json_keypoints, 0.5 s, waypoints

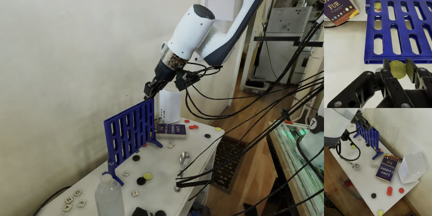R 590 10 269, 54 -12 -83, 20 98 -1, 31. Camera 326 569 503, 32 -85 -42, -93 -36 1
{"arm": {"points": [525.4, 23.6, 369.3, 585.4, -15.2, 269.6, 595.4, 34.5, 269.1]}}

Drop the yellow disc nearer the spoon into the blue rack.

{"arm": {"points": [534.8, 25.7, 361.8, 598.0, 3.5, 261.8, 601.9, 23.1, 261.9]}}
